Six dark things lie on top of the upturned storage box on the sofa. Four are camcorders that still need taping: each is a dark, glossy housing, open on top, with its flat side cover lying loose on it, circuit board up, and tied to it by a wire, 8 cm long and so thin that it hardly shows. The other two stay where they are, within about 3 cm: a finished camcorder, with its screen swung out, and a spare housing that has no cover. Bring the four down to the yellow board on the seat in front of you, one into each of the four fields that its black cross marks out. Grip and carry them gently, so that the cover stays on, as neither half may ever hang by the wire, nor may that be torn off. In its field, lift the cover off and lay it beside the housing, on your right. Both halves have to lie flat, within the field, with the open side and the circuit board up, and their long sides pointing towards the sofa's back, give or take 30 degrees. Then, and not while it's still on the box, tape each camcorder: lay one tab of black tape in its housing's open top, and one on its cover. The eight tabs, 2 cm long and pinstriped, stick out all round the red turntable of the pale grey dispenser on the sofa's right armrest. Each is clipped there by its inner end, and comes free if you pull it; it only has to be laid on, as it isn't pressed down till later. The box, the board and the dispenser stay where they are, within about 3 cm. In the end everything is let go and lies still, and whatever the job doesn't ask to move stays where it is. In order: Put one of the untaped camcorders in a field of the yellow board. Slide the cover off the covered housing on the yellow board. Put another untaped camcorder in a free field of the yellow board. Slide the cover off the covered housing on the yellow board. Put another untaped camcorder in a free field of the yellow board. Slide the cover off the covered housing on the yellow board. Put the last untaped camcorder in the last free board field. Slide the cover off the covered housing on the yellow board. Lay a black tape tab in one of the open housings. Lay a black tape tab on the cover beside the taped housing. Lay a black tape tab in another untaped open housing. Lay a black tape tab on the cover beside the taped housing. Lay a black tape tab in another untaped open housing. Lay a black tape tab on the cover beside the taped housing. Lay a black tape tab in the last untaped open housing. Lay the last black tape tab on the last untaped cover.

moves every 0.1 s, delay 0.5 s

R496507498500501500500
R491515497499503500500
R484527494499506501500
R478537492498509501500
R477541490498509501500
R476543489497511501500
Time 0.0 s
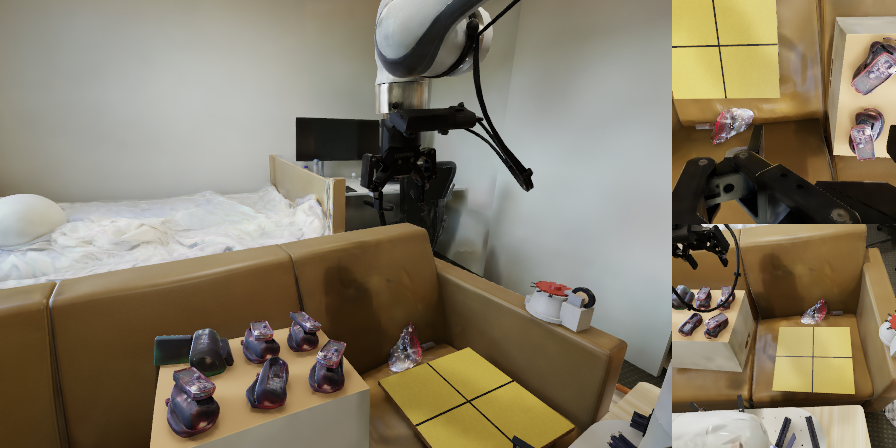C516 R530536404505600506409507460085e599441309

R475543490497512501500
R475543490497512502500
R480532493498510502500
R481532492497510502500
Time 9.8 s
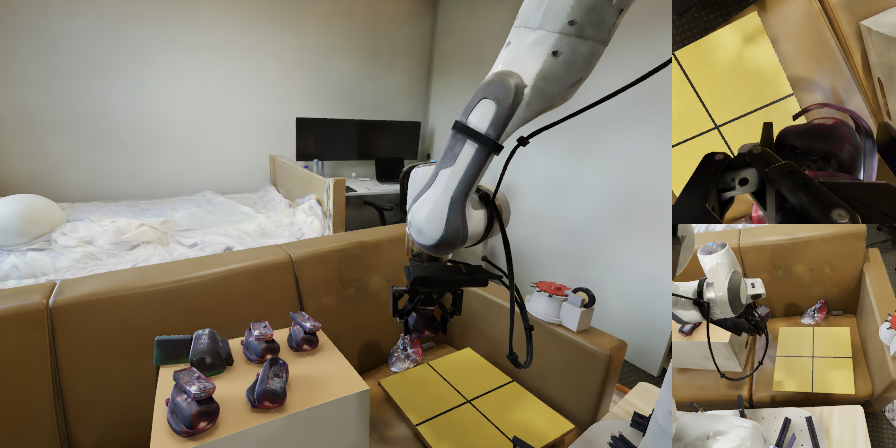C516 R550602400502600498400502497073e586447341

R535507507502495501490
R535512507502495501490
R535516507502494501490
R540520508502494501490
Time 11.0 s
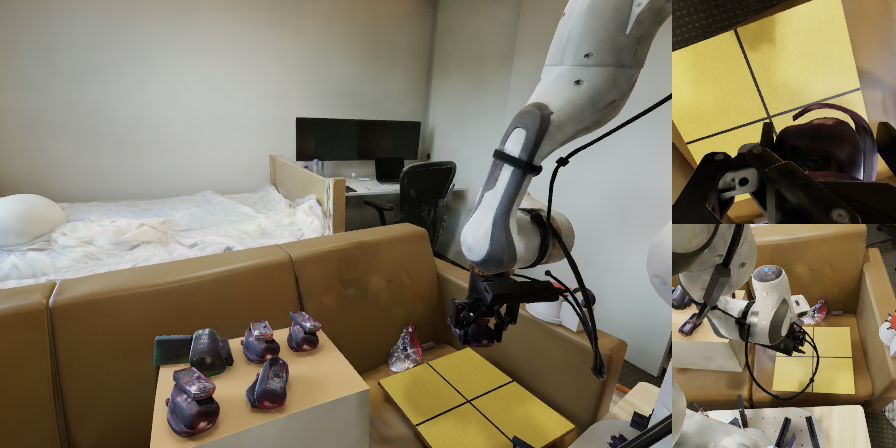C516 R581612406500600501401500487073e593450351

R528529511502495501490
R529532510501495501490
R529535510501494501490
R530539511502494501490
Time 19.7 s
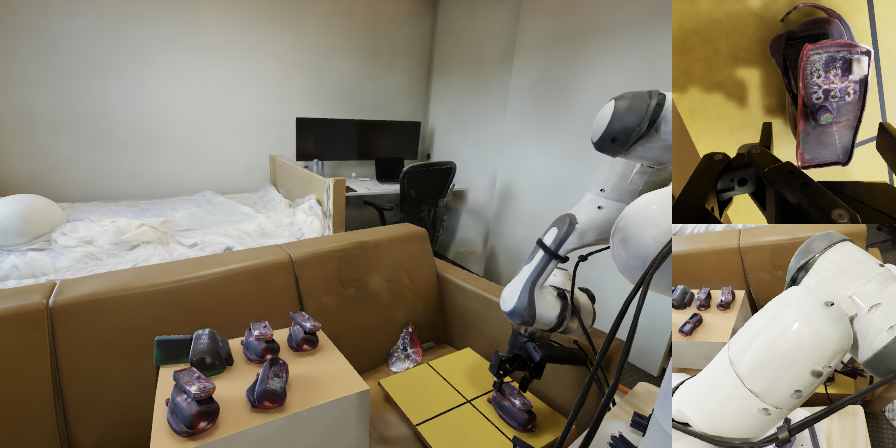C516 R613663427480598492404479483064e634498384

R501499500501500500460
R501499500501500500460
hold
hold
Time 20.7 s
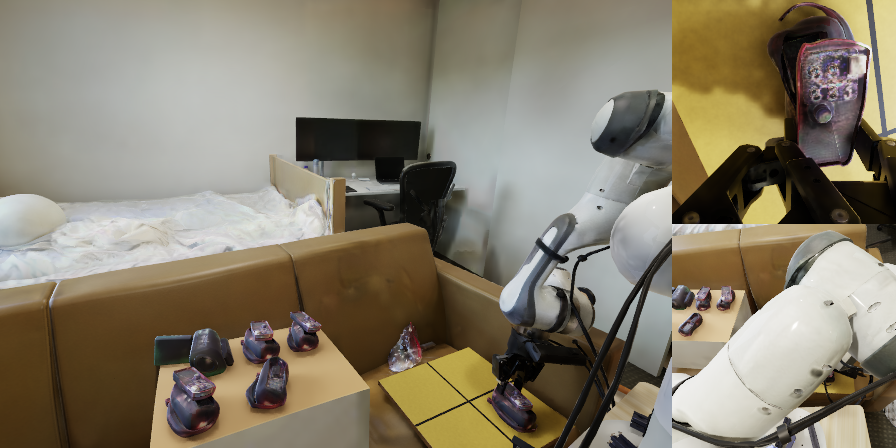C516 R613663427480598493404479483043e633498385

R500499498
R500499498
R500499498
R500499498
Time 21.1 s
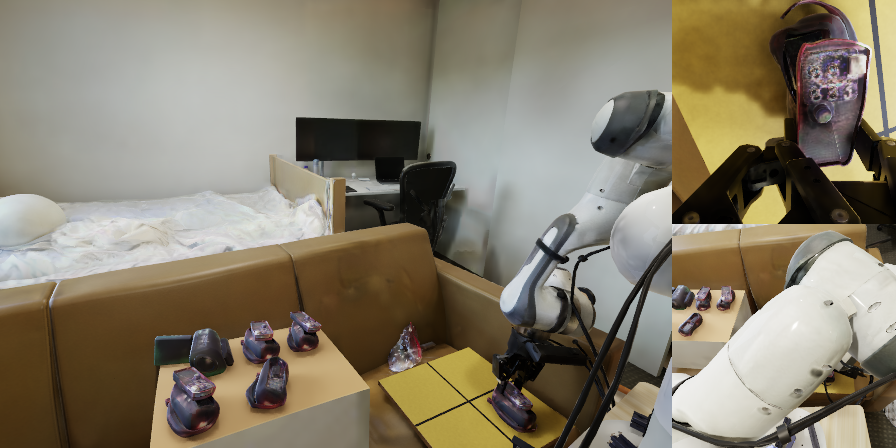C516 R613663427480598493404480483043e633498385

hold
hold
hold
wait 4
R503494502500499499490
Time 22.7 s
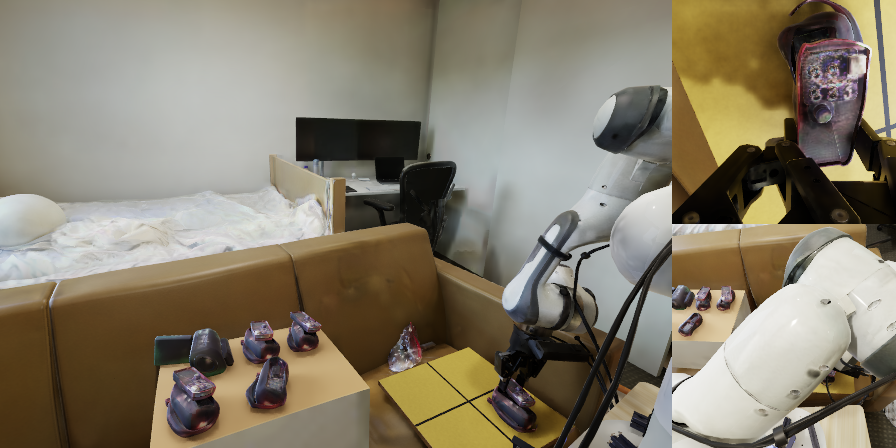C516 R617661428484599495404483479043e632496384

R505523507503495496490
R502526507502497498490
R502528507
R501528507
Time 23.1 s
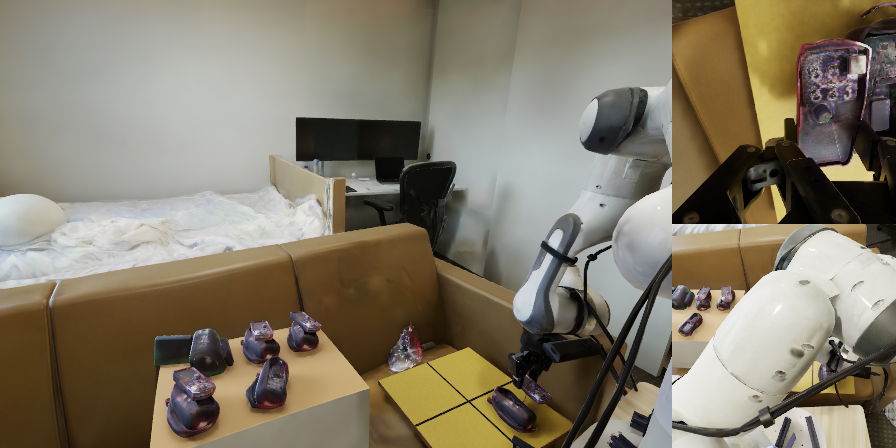C516 R627661431496600502406497466043e627496386

R501525508
R501523508
R500522508
R500521508
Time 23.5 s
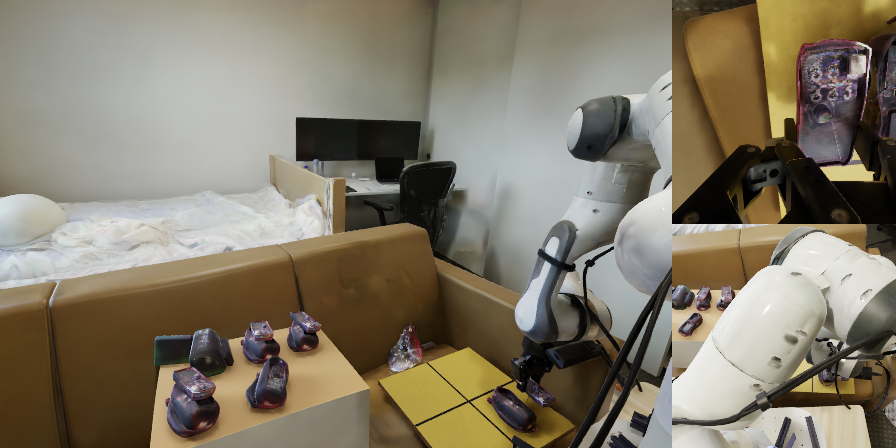C516 R628664430498600503407499464043e625498388

R500522508
R500520507
R500517507
R500514507
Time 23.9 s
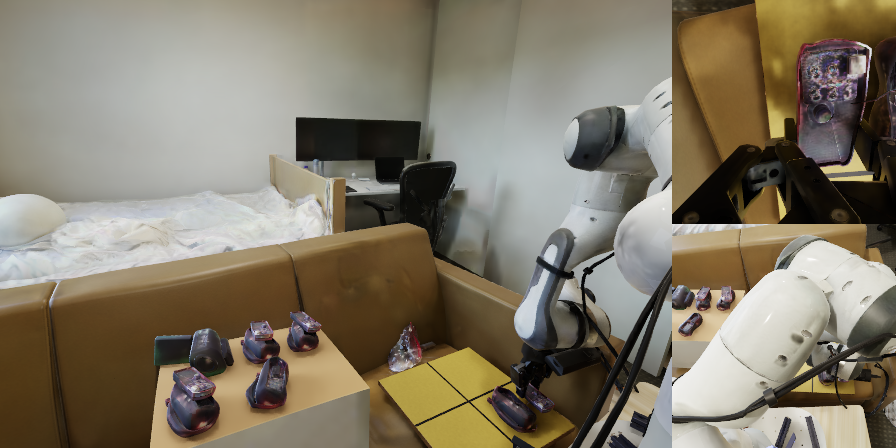C516 R628668430498600503407499464043e625502389

R500512507
R500512507
R500511505
R500509504
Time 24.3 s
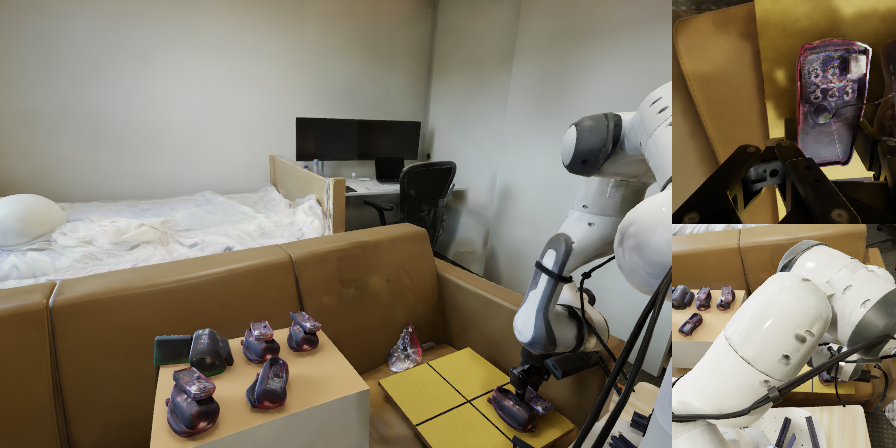C516 R628670431498600503407499464043e625504390

R500505502
hold
hold
hold
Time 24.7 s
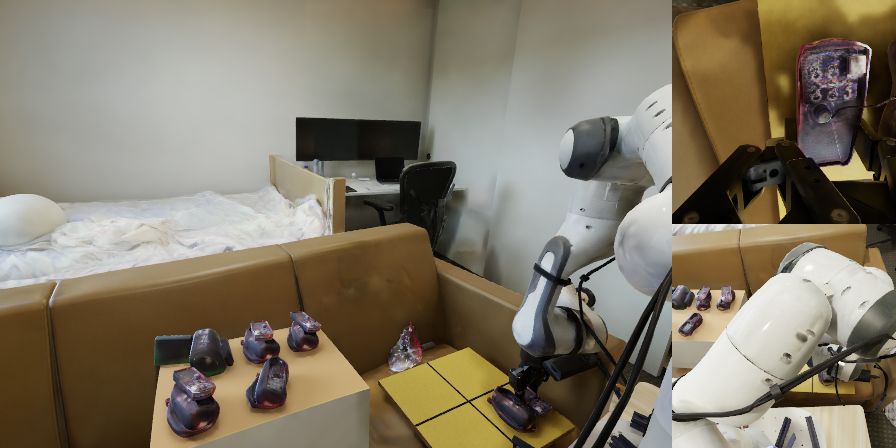C516 R628672432498600504407500463043e625506390

R501499500500501500514
R501499500500501500506
R500499500500501500506
hold
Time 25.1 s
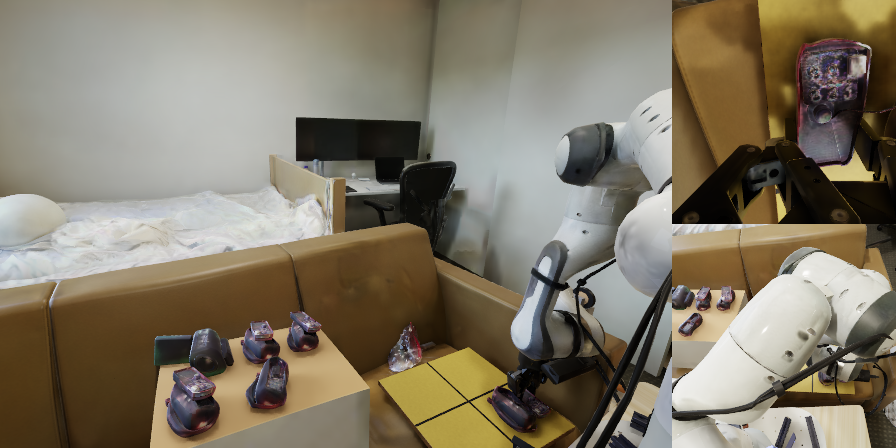C516 R628674432499600504407500463043e624508391

R499491498
R498483498
R497462498
R496442496
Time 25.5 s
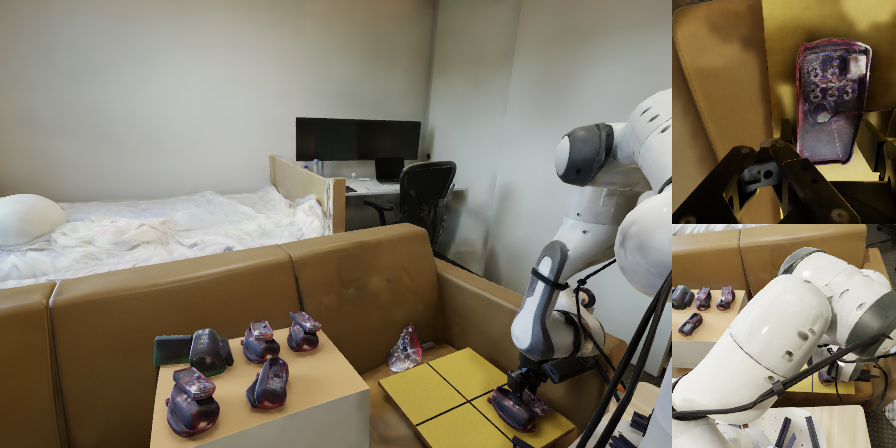C516 R628673433499600504407501463048e624508391

R487425492498499501500
R477415486497498501500
R479432482496498501500
R473433476495498501500
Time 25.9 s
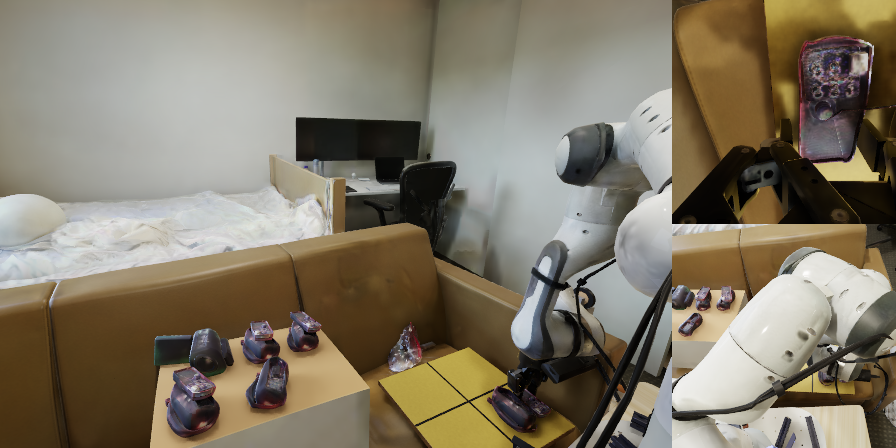C516 R628672434499600505407501463049e624505390

R469433473494498500500
R462429472494498500500
R458424472495499500500
R469440475496500500500
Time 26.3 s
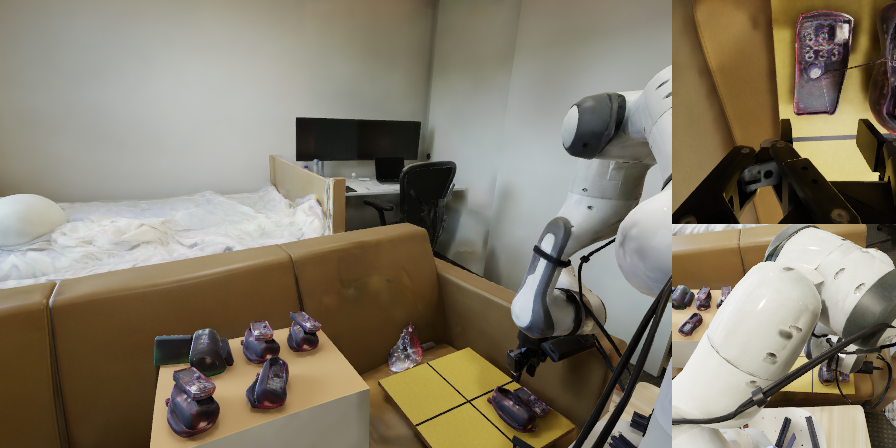C516 R625655436499600508408502462049e622492386

R468441473496500499500
R466441471495499499500
R457438469495499499500
R452434468496498499500
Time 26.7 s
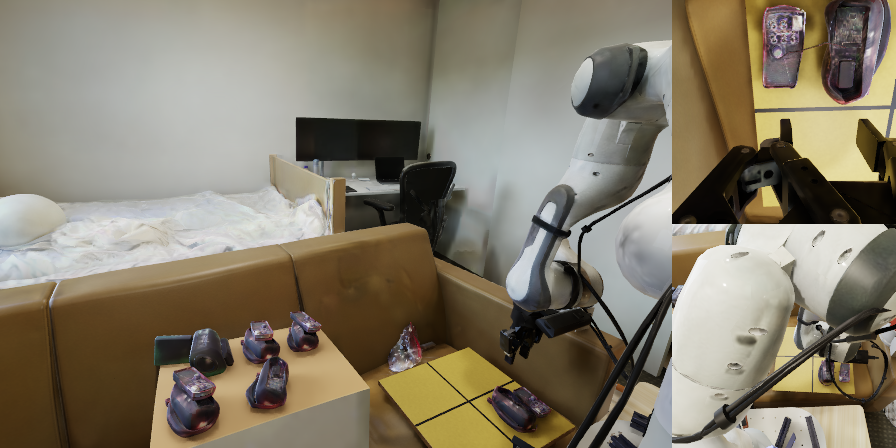C516 R614637433497600506409500459049e617476378

R449435466496498498500
R449437463496498498500
R454447464496499497500
R461455466497499497500
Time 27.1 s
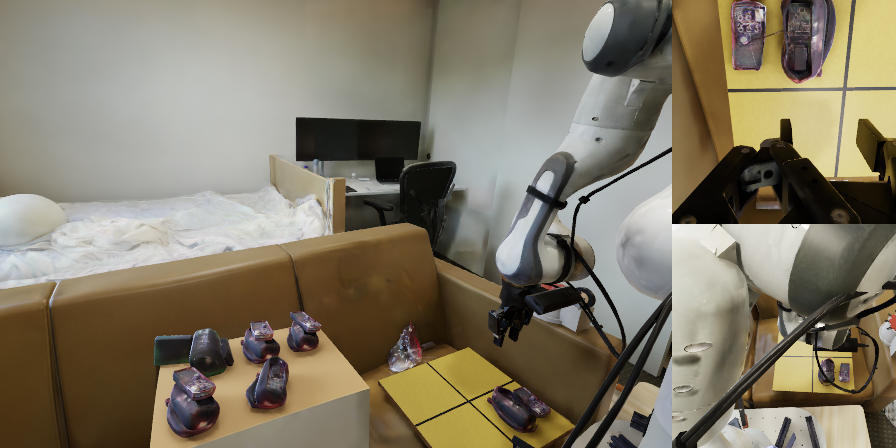C516 R604625430496600504410498457049e612464369

R466462468497499497500
R480473474498500497500
R479476476498500497500
R476478476498500497500
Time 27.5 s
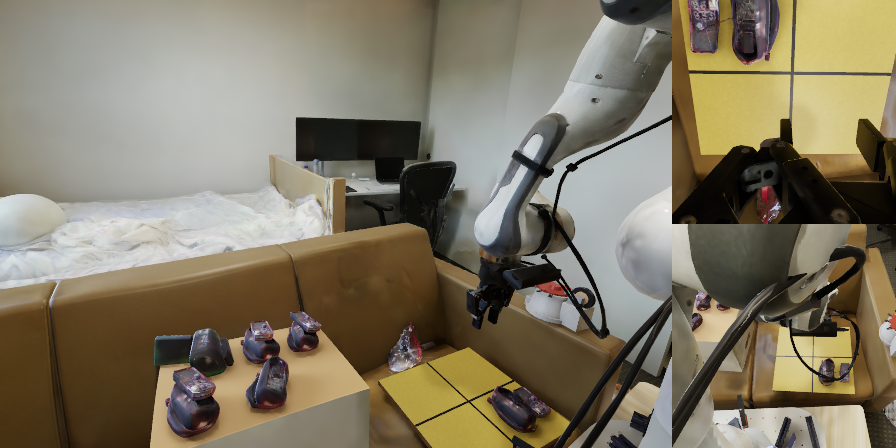C516 R586609425494600502411496455049e605454358

R469477474497499497500
R477480478498500497500
R475480477498500496500
R474481476498500496500
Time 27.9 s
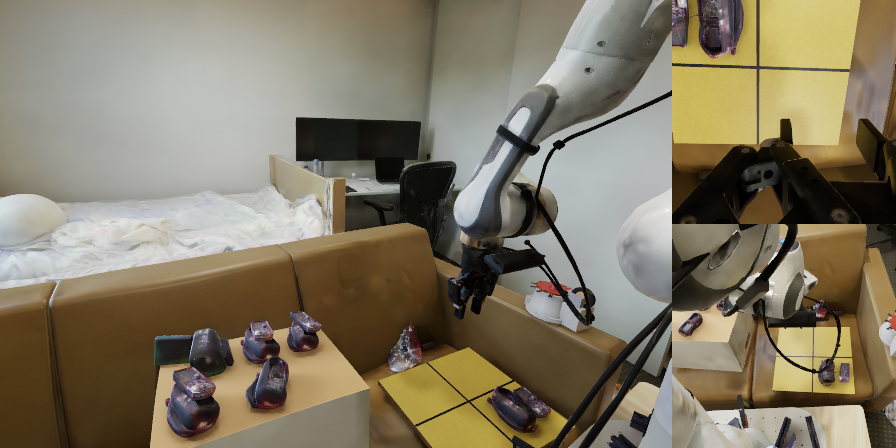C516 R575601420495600501412496453049e599448348

R469481474498499497500
R477483478498500497500
R476484478499500497500
R475486478499500497500
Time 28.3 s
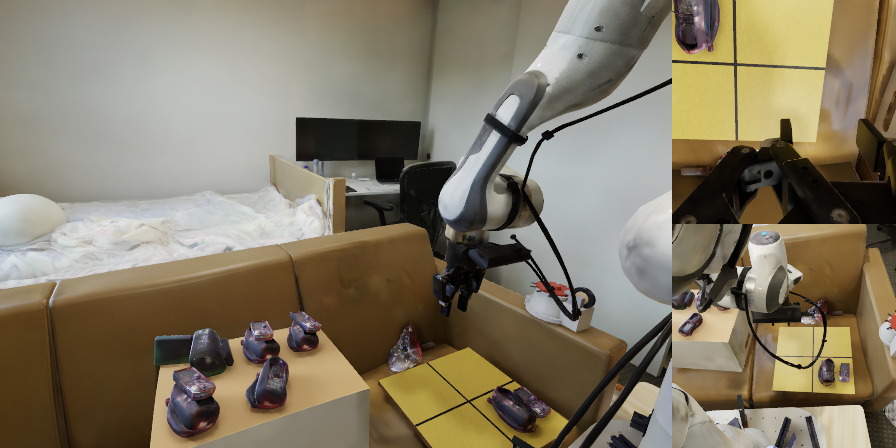C516 R565597416495600499413495452049e595447344

R469487476498499497500
R477488479498500497500
R474489480498500497500
R472489481498500497500
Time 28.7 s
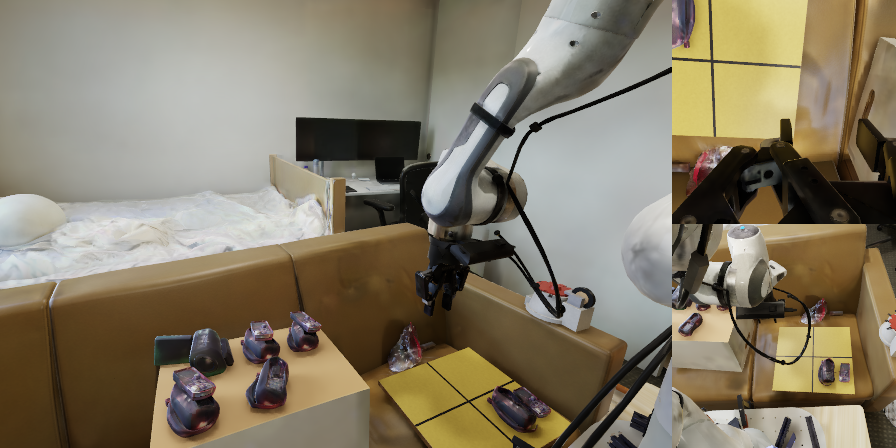C516 R554594411494600498413494450049e592445340

R466490480498500497500
R474491484499500497500
R472493484498500497500
R470495483498499497500
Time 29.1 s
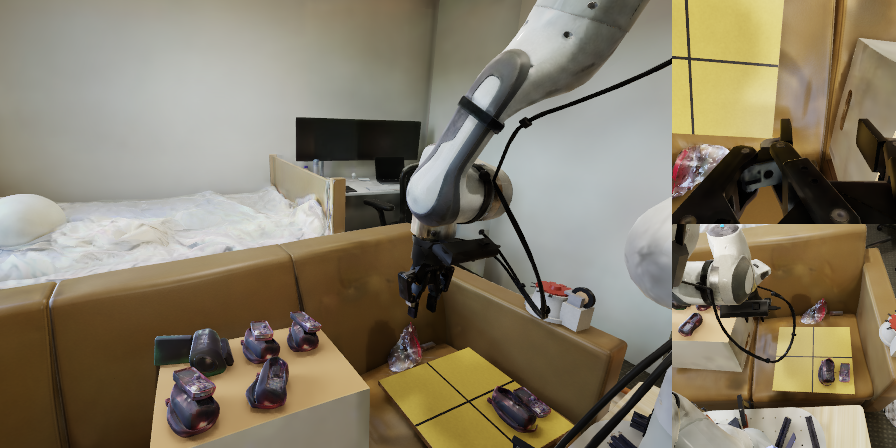C516 R544593406494600498414494449049e590445337

R464497482498499497500
R472498486498499497500
R471500486498499497500
R469500486498499497500
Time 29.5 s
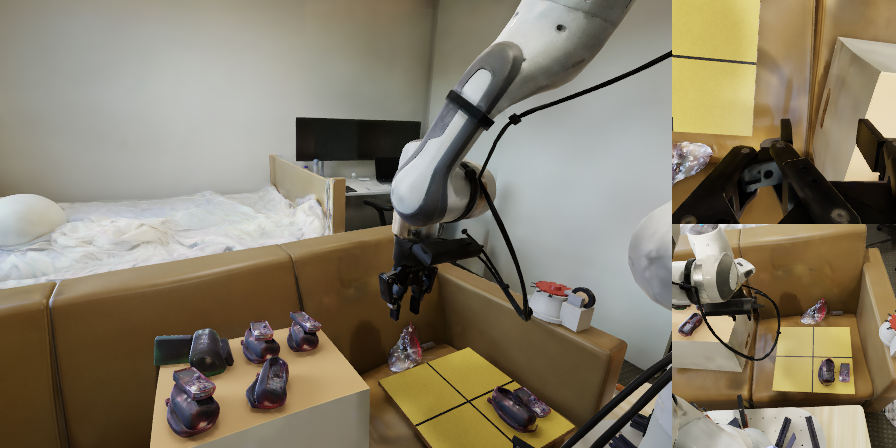C516 R534591401494600497415494448049e587445336

R464501484498499497500
R472500487498499497500
R470500486498499496500
R468500486498498496500
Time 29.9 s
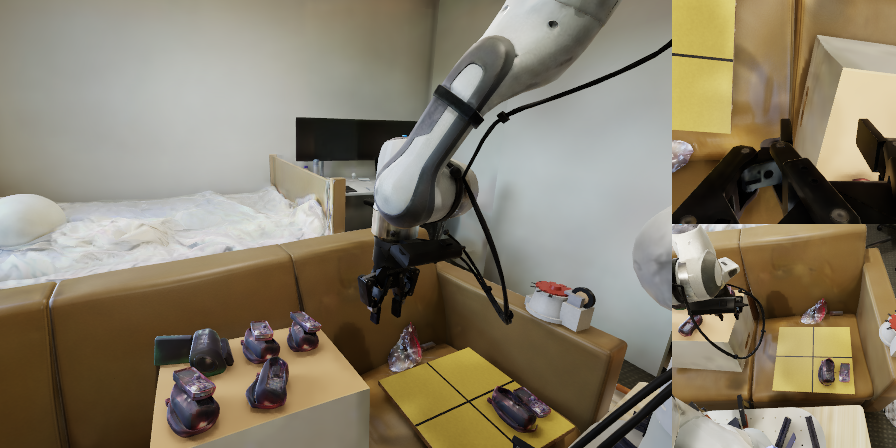C516 R523590396494600497416493447049e585446337

R462500485498498496500
R471501488498499497500
R470501488498499497500
R469501488498499497500
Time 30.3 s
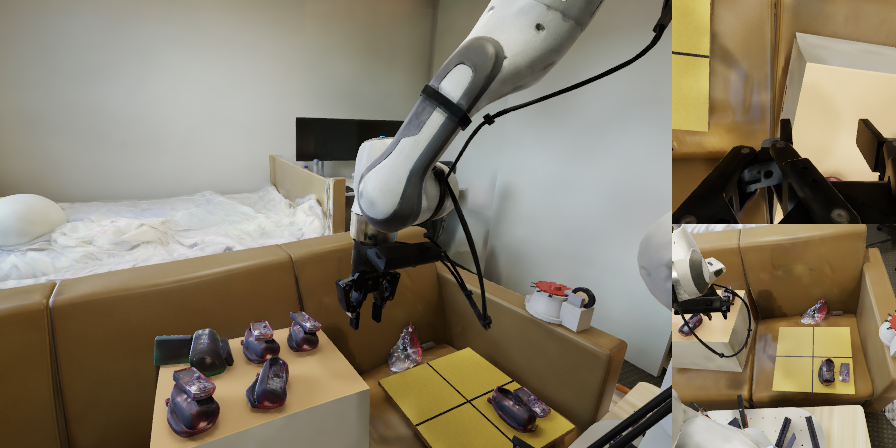C516 R512590392494600496416493446049e583447340

R463501486499499496500
R472501489499499496500
R470501489499499496500
R469501490499499496500
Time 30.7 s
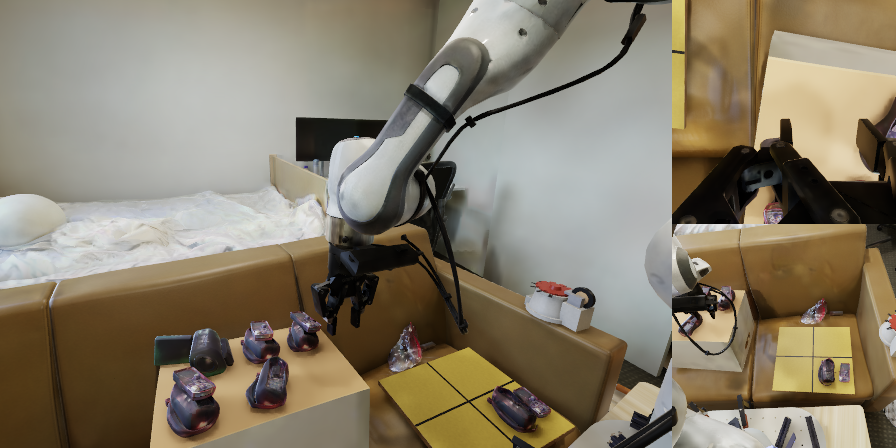C516 R501591387494600494417492444049e580449344

R464501490499499496500
R473501493500499497500
R471502492500499497500
R470502492500499496500
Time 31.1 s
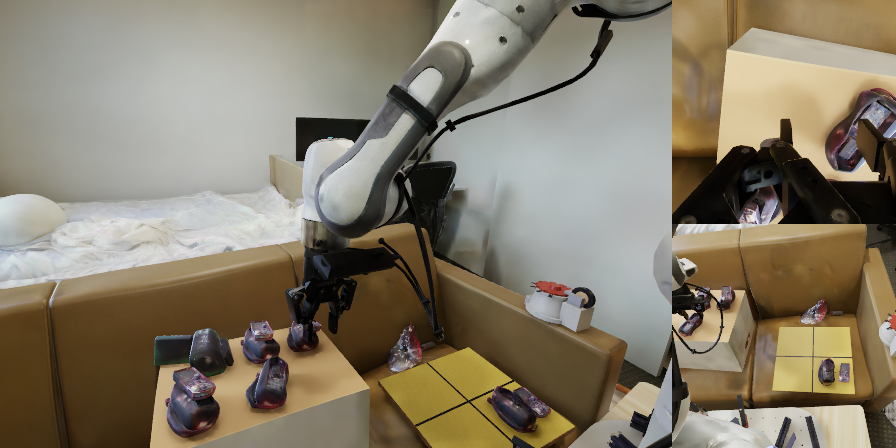C516 R490591382494600493418491443049e576452347

R464502490500499496500
R472502493500500496500
R470502492500500496500
R468502493501499496500
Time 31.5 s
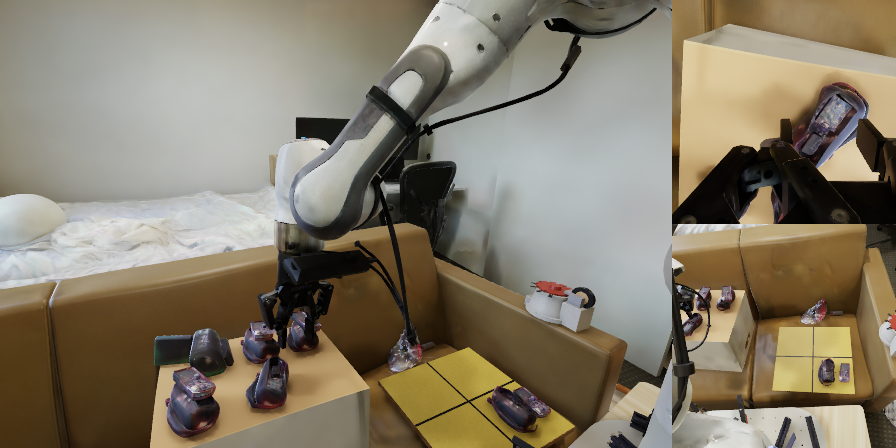C516 R480591378494599491419490442049e571455350

R463502491501499496500
R472501494501499496500
R470502494501500496500
R470502495501500496500
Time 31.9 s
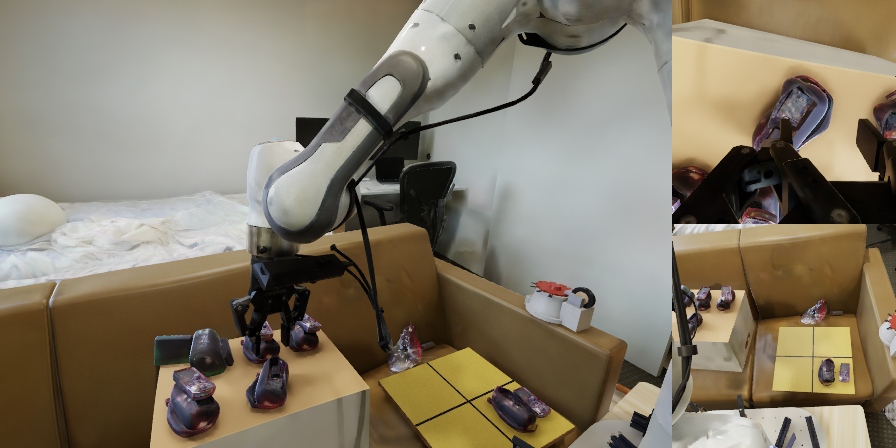C516 R468591373494599490420489441049e565459352

R469501495501500496500
R471501495501500497500
R481501499502500497500
R486502501502500496500
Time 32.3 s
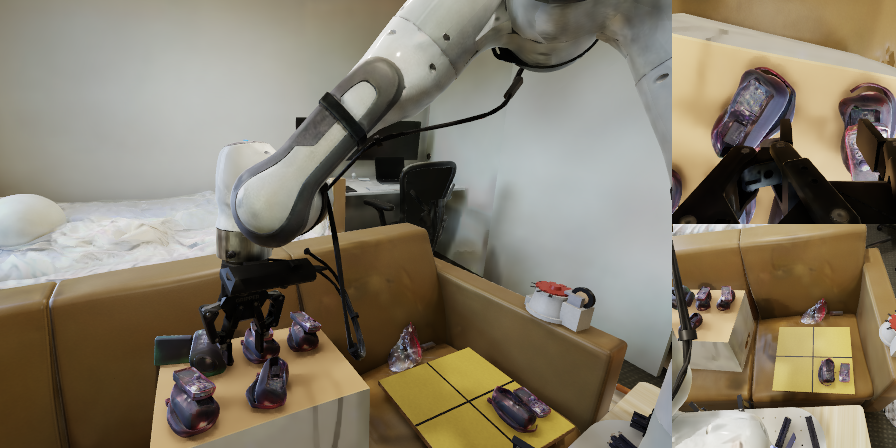C516 R459591369494599489421489440049e560463353

R489501503502500496500
R490500503502500496500
R491500503502500496500
R493500503502501496500
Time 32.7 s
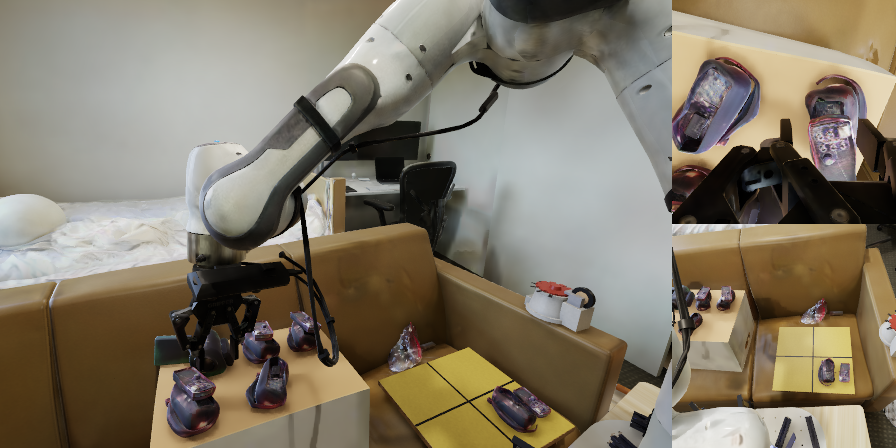C516 R449591365494599488422488439049e555467354

R494500503503501496500
R494500503503501497500
R495499503503500497500
R497499503502500496500
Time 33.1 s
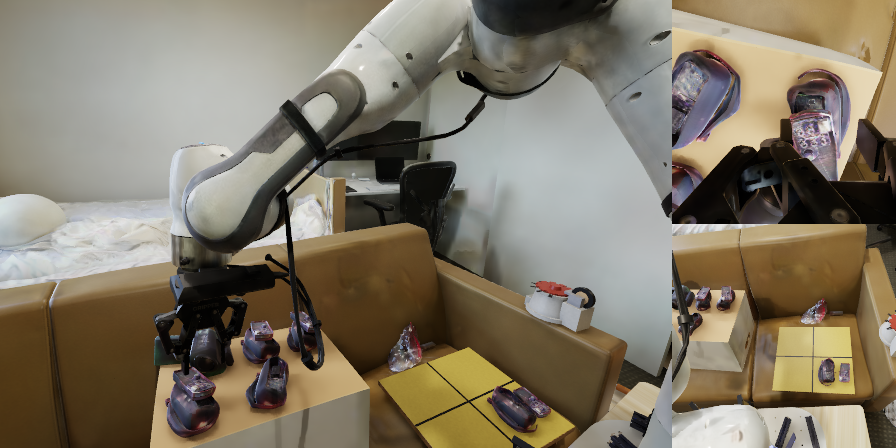C516 R445592364494599488422488439049e551470354

R500499505502500496500
R502499506503501496500
R504499507503501497500
R505499507503501496500
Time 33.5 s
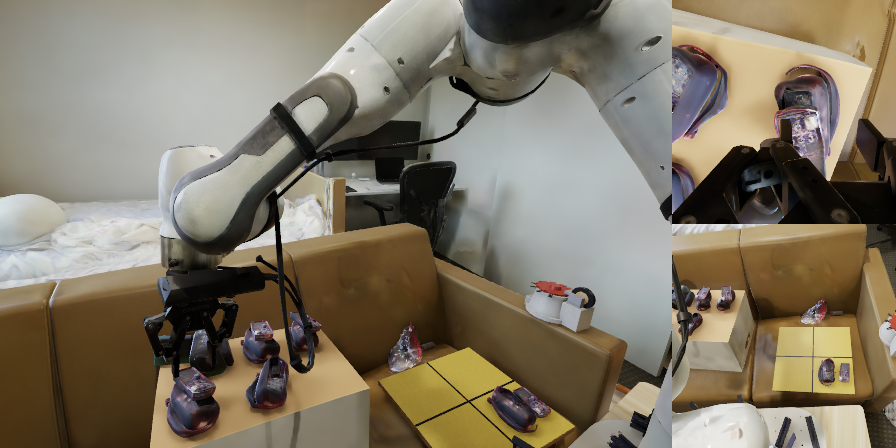C516 R441592362494599488422488439049e549471354

R505499506503501497500
R505499506503501497500
R504499505502500497500
R503499503
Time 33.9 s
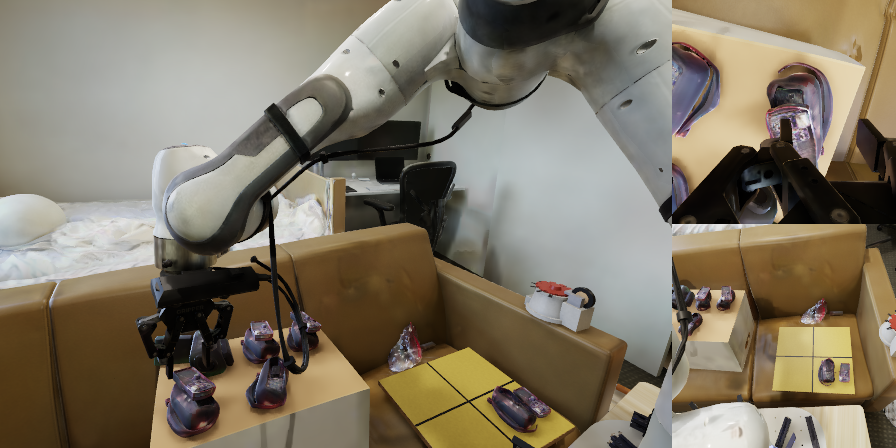C516 R440592362494599487422488438049e549472354

R501499502
hold
hold
hold
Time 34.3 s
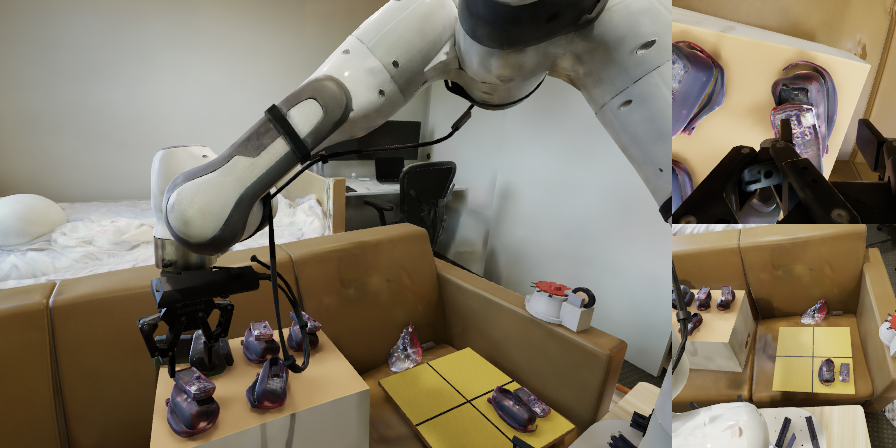C516 R441592363497599489422491439049e548472354

hold
hold
hold
R501504498500500500537
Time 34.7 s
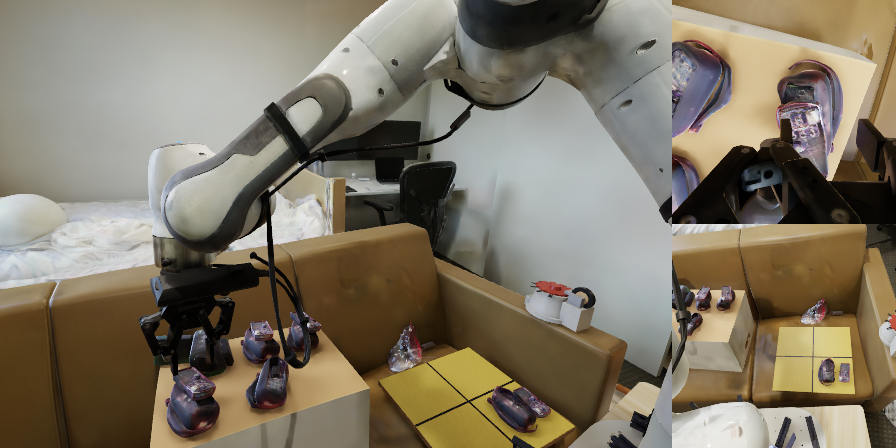C516 R441592364498599490422492438049e548472354

R502509496499500500537
R504520492498500499534
R505529489497500498525
R504539488498500498517
R501542490499501500509
R497538492
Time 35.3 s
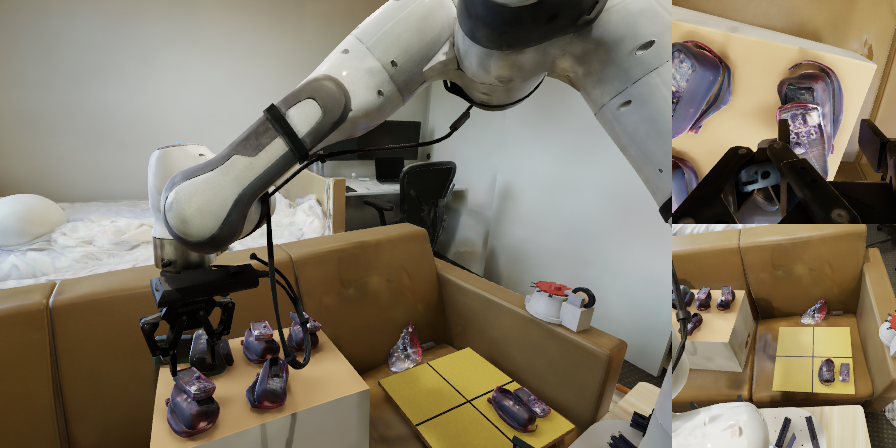C516 R442592363498599490422492438060e548473354

R495533495
R495526497
R494520498
R494516499
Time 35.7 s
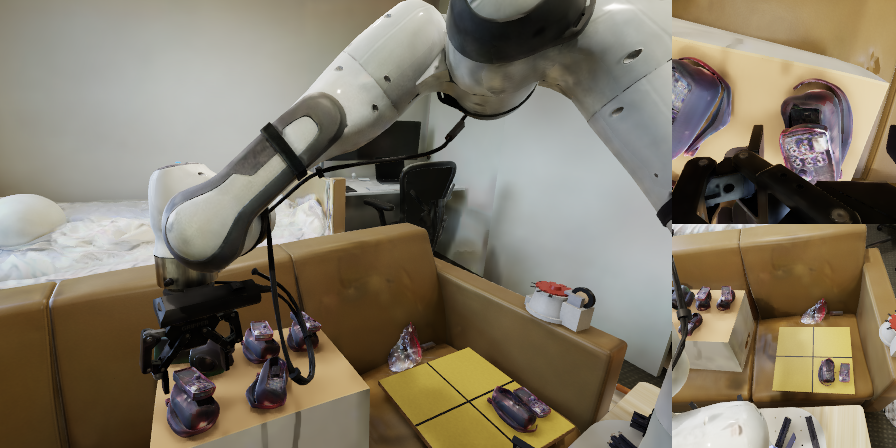C516 R444602360502599488422494438085e545477355

R494510499
R494508499
R495508499
R495509499
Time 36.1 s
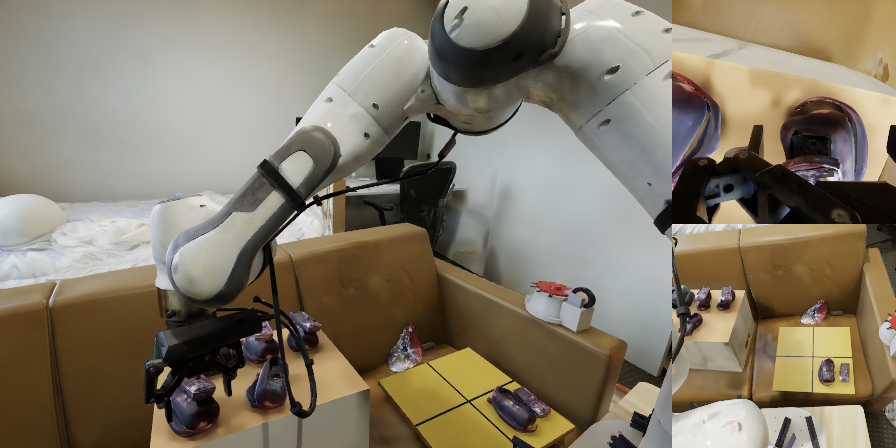C516 R444612359502599487421494439085e542481356

R495510499
R495510499
R495508499
R495505500
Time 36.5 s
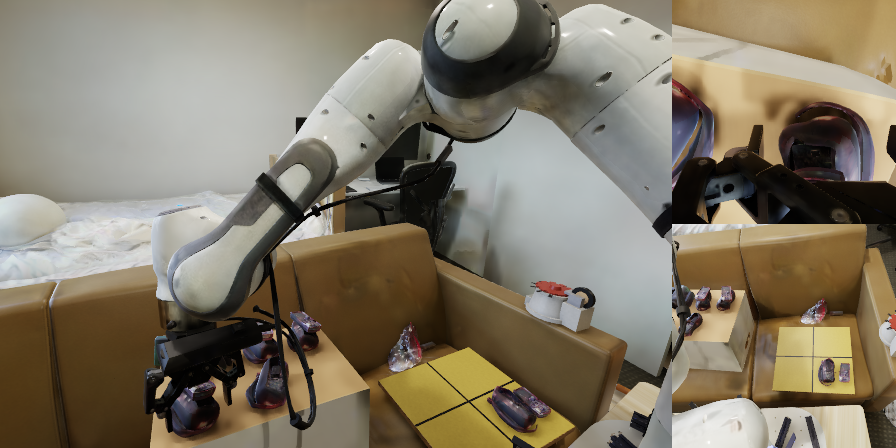C516 R444615358502599487421494439085e541483356

R495502500
R495500501
R495500500
R497500500
